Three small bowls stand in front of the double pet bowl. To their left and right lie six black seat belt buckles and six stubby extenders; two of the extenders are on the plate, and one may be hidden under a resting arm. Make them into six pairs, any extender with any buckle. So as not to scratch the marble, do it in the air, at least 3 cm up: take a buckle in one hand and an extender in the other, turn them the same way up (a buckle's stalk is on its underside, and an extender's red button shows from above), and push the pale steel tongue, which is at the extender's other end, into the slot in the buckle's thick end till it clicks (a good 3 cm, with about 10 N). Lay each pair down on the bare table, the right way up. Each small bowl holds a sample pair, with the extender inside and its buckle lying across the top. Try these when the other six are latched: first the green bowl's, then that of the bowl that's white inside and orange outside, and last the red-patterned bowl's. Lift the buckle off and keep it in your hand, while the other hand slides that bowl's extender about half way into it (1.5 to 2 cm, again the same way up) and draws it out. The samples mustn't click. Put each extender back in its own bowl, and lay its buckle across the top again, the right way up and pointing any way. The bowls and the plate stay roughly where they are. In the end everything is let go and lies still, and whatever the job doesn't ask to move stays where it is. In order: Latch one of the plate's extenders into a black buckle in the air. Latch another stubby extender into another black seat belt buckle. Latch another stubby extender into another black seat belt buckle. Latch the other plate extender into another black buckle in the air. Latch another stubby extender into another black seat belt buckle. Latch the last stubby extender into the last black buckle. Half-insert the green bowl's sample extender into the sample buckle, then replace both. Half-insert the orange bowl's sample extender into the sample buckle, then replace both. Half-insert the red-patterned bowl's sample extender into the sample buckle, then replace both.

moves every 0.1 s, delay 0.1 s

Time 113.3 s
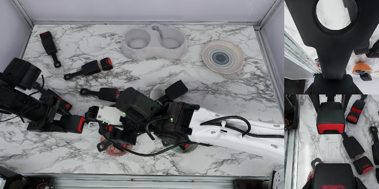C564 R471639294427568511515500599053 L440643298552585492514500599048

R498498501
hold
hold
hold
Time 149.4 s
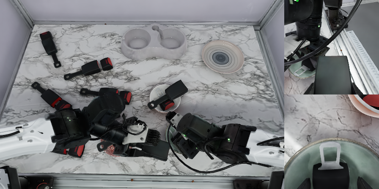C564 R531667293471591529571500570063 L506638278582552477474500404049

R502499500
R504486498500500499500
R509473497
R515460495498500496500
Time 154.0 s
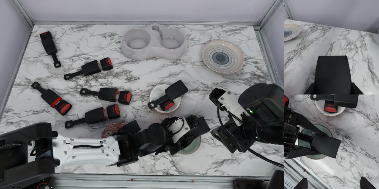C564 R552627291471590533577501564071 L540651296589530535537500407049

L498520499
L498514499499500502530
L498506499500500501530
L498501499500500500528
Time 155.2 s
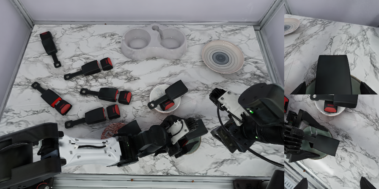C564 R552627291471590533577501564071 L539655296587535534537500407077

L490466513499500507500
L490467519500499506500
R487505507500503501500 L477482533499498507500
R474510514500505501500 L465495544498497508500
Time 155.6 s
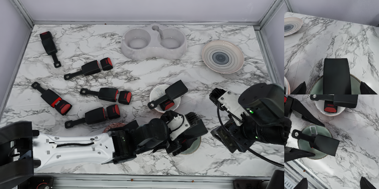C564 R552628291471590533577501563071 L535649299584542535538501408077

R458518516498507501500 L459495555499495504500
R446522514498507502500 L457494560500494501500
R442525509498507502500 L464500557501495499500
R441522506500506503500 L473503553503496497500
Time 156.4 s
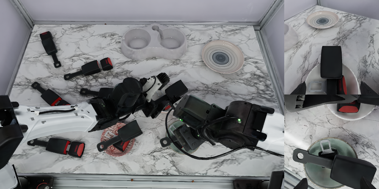C564 R532648294484596525581498558071 L518650328577544546552499415077

R491491501501499503500 L509490509503500496500
R491490501502499503500 L508486509503500496500
R492491501501499503500 L508487509503500496500
R495494500 L508488508503500496500
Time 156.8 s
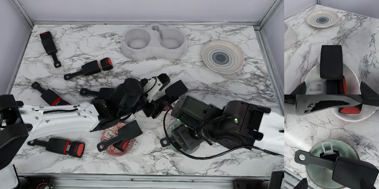C564 R530646294482595526581499559071 L518650328577544547552499415077

R499498500 L507491506503500497500
L504496503
hold
hold
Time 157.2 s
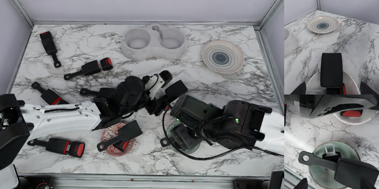C564 R530646294481595526581500559071 L520648330578540547552500415077

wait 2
L503511505500501501500
L507522509500502503500
L515521511501503500500
L520516511502503498500
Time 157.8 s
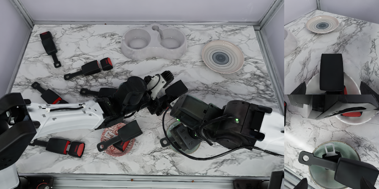C564 R530646294481595526581500559071 L523653331578541547551500414077

L517511510502501497500
L514509509502500497500
L506511505500500499500
L500515501499500502500
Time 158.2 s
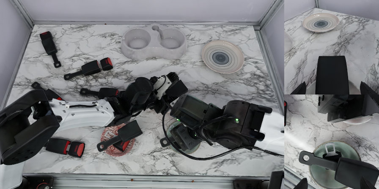C564 R530646294481595526581500559071 L527657334579539547551500414077

L498511499498500502484
L498505499499500501484
L498503499499500501489
L498503500
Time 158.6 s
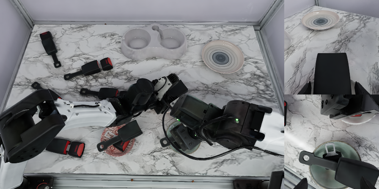C564 R530646294481595526581500559071 L527659334579540546551500414062

L498503500
L498503499
L498503499
L498503499
L498503500
L498503499
L498503499
L498503499
L498503499499500501460
L498503499499500501460
L498502500499500501460
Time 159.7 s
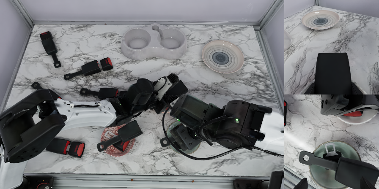C564 R530646294481595526581500559071 L527659334579541546551500414048

L498502499499500501460
L498503499499500501460
L500483500501500499490
L502463501503500496490
L500455501503502498490
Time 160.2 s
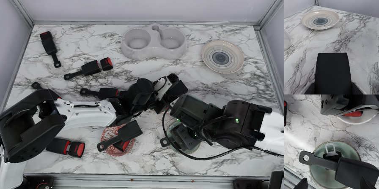C564 R530646294481595526581500559071 L527659334579541546551500414048

L498448501504504499490
R498499506499499498500 L485453494510518504490
R496498512498499496500 L474457488516530507490
R490492528496499494500 L452459478523546506490
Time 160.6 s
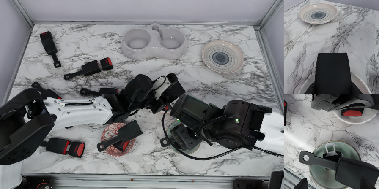C564 R530646294482595525581500559071 L523658333578549540545502411048

R483486543495500493500 L434465469528557504490
R475489562496501496500 L425466464529556497490
R472497571497501498500 L425466463529552490490
R472513570500501502500 L444466475524536488490
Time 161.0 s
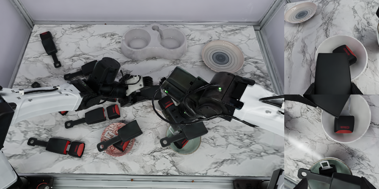C564 R524642309486596523583499556071 L499655330584552514506518402048

R471525567503501505500 L463466488519523488490
R483536542502501502500 L486468494515514490490
R491538525501501499500 L499472492511511491490
R493524513 L505476489508509493490
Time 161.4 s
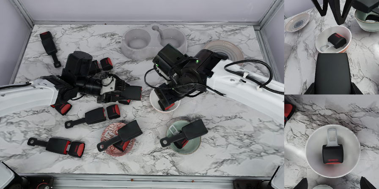C564 R521652327487596523586499551071 L485652330588546505489530405048

R495515506 L505478490506507493490
R496510505 L505478491506506494490
R497509504 L505478492505506494490
R497510504 L506478494506505494490
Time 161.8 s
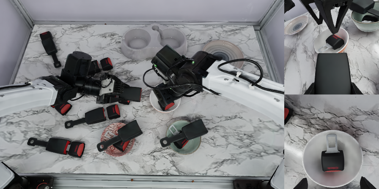C564 R520653328487596524586500551071 L485650328589545503487532406048

R498509503 L505484497504504495490
R499507502 L504492499503502497490
R500503501 L503498500
L502500502
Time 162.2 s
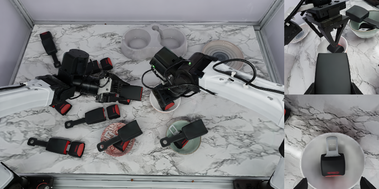C564 R519656329488596523586499551071 L486646327591541501485536408048

L502501501
L501502501
L501502501
L500503501
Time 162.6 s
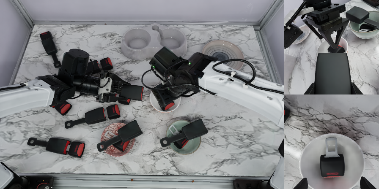C564 R520656329488596524586498551071 L486645327592540501485537408048

L500503502
L499503502
L499503502
L499503501
L499503501
L499503501
L499503501
L499503501
L500502501
L499502501
L499502501
L500502501
R497499503503499504500 L500502501
R493500506506497508500 L500502501
R491507509509496511500
R487508513512496514500
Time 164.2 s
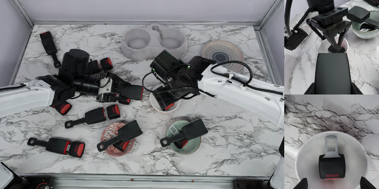C564 R521661328488596524585498552071 L486645327591540502486537408048

R489514512509497511500
R492521510505499507500
R493517508503500504500
R495516506501500502500
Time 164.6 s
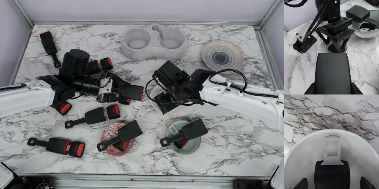C564 R521667328483594528584499554071 L486646327591541502485536408048

R496511505500500502492
R496507504500500501492
R497504503500500501494
R497503503
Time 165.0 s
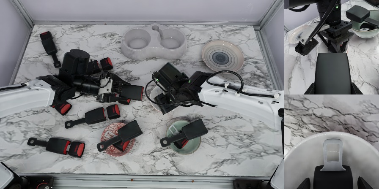C564 R520669328482594529584499554064 L486646327591541502485536408048

R497503504
R497503504
R497503503
R497503503
R497502503
R498500502
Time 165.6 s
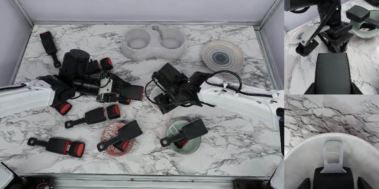C564 R520669329482594529584499554064 L486646327591541502485536408048

R499499502500500501460
R499499501499500501460
R499499501500500501460
R499499501500500501460
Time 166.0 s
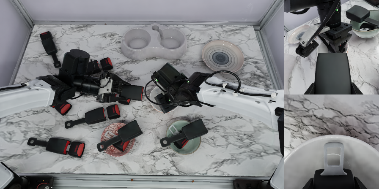C564 R519670329482594529584500554052 L486646327591541502485536408048

R499499500500500500460
R499480501501500501490
R498461501502500502490
R502452498501499499490
R505446495501497496490
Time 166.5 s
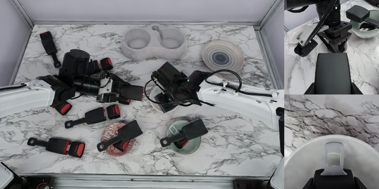C564 R519668329482594528584500554052 L486646327591541502485536408048

R506445494505489493490
R506447495510481490490
R507453492514469484490
R506458490516460478490
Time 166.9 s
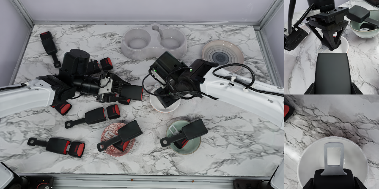C564 R519657329484595528578494563052 L486646327591541502485536408048

R505469488515454474490
R505477488514452471490
R502478489512458473490
R499478491511463476490
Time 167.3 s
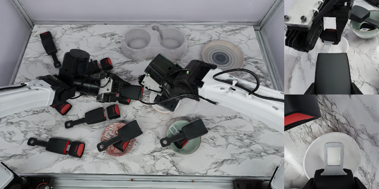C564 R518652325491594532542474587052 L486646327591541502485536408048

R495483495508477486490
R495493497504488493490
R500499499502496496490
R502499500501499497490
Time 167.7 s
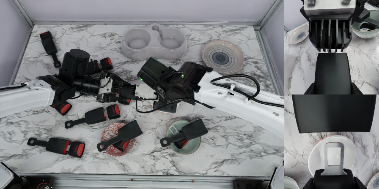C564 R515649323494593535517466593052 L486646327591541502485536408048

R502496500
R502494500
R502493500
R502493500
R502494501
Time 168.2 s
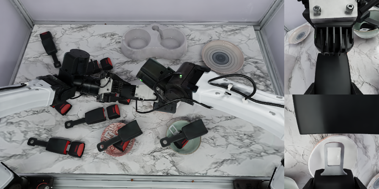C564 R515650323495594535516466593052 L486646327591541502485536408048

R501495501
R501496500
R500497500
R500498500
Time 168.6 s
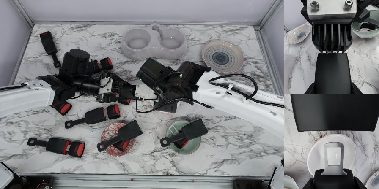C564 R515649323496593536515465592052 L486646327591541502485536408048

R500498500
R500498500
R500498500
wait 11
R499500498499500501490 L502502498498499501490
R498501497498499501490 L505503497497498502490
R498501496498498501490 L506503496497498502490
R497501496497498501490 L507504496497498502490
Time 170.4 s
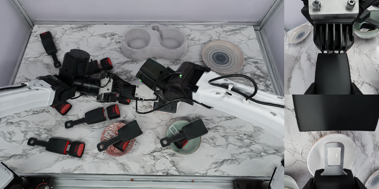C564 R515649323496593536515465592052 L487646327591541502486535408048

R498501497498498501490 L505502497
R499500498499499500490 L502501499499499501490
hold
hold
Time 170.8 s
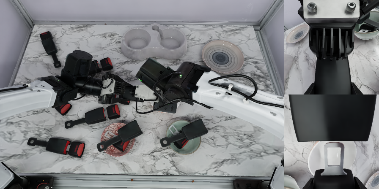C564 R515649323496593536515465593052 L488646326591542502486534407048

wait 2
R498501497498499501490 L501502500
R497502496497499502490 L503502499498498501490
R495502493496499503490 L506503496497499501490
R494503491494498504490 L508503493496499501490
R494503491494498504490 L509502491495500501490
